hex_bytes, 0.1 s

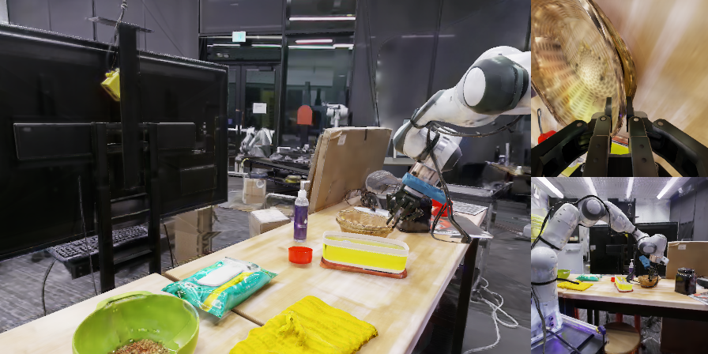R 441 339 1070, -40 91 12, 87 42 -28, 15. Camera 420, 1 18 98, 100 -3 0

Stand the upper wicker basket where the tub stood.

8017FC7F88057F7808FF0
